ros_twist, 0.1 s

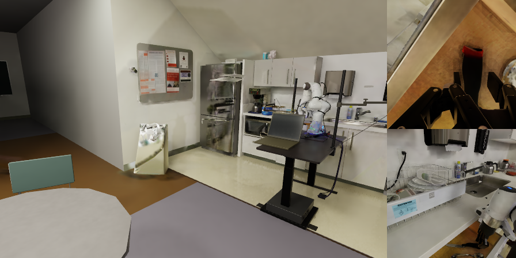R 331 288 -139, 14 11 -98, -60 80 1, 40. Camera -3007 -694 587, 71 67 -23, 69 -73 0

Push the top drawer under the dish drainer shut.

twist: {linear: {x: -0.004, y: 0.001, z: 0.021}, angular: {x: -0.01, y: 0.03, z: 0.03}}
gripper: {position: 0.040}
